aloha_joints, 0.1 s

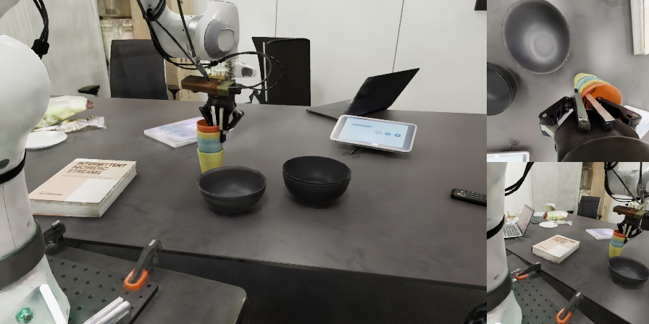R joints -3 30 -1 -108 2 138 1, 637 -36 125, 1 4 -100, 12 99 4, 9. Camera -239 -417 459, 86 31 -40, 34 -94 0
[-0.058, 0.522, -0.014, -1.878, 0.040, 2.416, 0.026, 0.11]

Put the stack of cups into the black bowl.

[-0.072, 0.360, -0.029, -1.929, 0.039, 2.298, -0.001, 0.01]
